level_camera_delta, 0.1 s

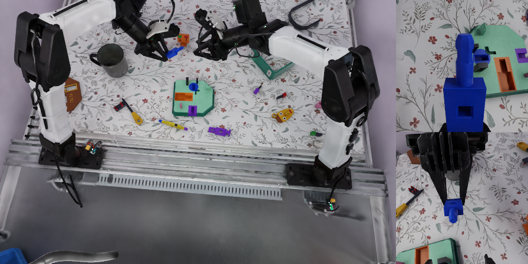R 7 691 498, -86 50 9, 22 21 95, 42. L -105 740 502, 63 74 -24, -15 -19 -97, 23. Camera 854, 0 95 31, 100 -1 0

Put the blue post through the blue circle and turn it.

R492486497503494506501 L502496499499501497477
